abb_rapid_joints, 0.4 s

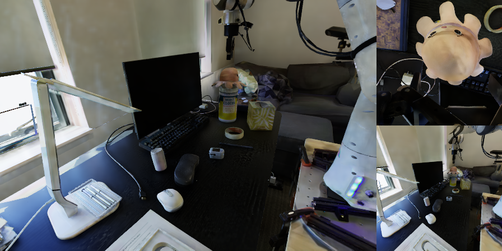R joints -14 29 -30 -76 15 101 -57, 561 -410 357, 0 0 -100, -25 97 0, 87. Camera 165 633 482, 50 -76 -43, -85 -53 -4
MoveAbsJ [-14.5,28.8,-29.9,-75.7,14.9,101.2,-57.4], vmax, fine, tool0;
g_MoveTo 87.4;

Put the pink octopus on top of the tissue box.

MoveAbsJ [-14.7,27.5,-28.1,-80.3,13.8,104.6,-71.3], vmax, fine, tool0;
g_MoveTo 87.8;
